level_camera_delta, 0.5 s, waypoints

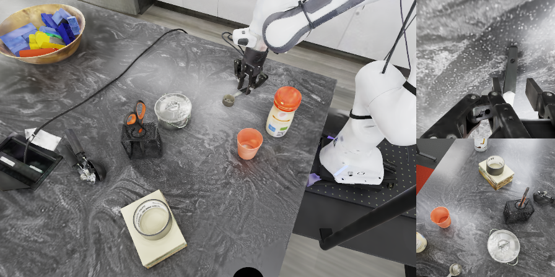R 132 713 674, -17 97 -20, 68 -3 -73, 35. Camera 737, 0 84 54, 100 0 0

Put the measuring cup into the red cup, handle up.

R498507501503500502465
